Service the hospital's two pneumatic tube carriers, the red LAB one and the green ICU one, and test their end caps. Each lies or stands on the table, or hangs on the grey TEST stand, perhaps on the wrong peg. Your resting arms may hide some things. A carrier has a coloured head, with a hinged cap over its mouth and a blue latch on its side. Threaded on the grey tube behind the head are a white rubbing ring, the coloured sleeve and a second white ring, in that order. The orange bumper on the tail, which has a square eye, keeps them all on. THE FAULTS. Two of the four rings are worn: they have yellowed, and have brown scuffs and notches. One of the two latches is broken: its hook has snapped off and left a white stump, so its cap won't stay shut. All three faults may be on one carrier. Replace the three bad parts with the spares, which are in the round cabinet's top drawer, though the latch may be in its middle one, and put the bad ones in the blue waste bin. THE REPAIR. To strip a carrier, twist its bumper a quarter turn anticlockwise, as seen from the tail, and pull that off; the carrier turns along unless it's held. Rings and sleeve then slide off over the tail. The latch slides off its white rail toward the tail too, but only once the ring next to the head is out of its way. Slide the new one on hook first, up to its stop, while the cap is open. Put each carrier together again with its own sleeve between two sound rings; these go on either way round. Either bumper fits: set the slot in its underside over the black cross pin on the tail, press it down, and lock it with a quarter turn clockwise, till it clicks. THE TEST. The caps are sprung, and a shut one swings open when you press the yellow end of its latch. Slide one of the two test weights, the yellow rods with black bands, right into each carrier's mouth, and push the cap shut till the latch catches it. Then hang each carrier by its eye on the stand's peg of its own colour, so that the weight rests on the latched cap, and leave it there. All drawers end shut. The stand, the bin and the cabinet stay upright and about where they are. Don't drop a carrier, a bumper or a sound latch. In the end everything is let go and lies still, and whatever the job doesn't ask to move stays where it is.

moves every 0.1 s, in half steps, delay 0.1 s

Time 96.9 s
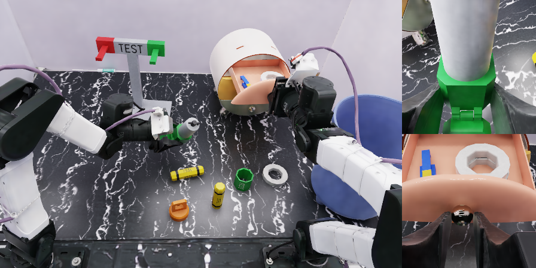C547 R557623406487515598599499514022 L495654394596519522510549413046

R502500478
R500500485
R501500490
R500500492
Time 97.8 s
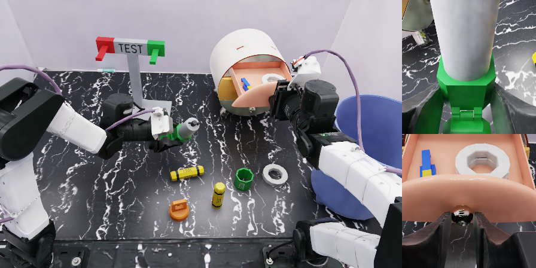C547 R557624404487514598599499513022 L495654394596519522510549413046

hold
hold
hold
R499498502500500500529
R499498502500500500529
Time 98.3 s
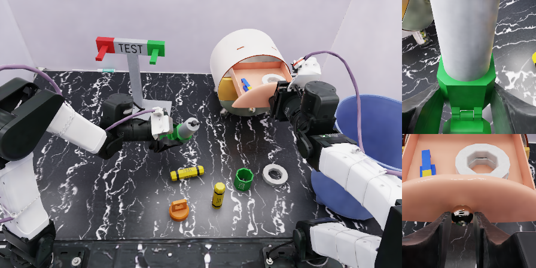C547 R557624404487514598599499513022 L495654394596519522510549413046

R499498502500500500527
R500506500
R500512500
R500512500
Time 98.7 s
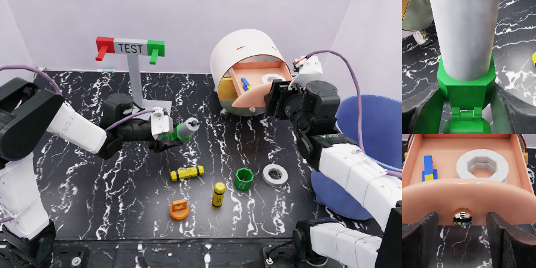C547 R557622404487511598599499513050 L495654394596519522510549413046

R502512501
R506508471
R510506442
R509500428
R509504428492500498500
R497496472474496495500
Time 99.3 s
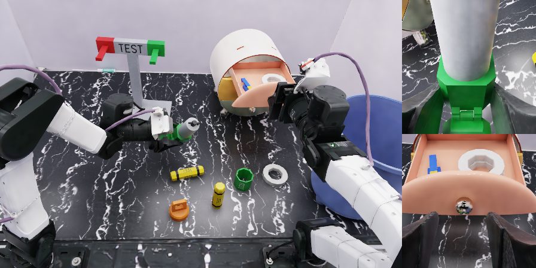C547 R558616395487506599599499514050 L495654394596519522510549413046

R487490511457494490500
R472454550443490489500
R460434570435486486500
R452454578424484481500
